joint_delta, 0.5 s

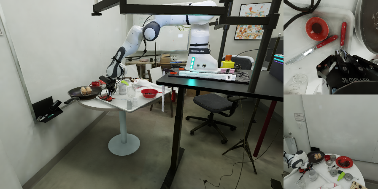R joints 21 91 -14 -61 32 163 94, 716 118 29, 24 1 -97, 96 -17 24, 16. Camera -173 1008 473, 49 -80 -35, -86 -52 -1

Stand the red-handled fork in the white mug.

R502547482561493492534499
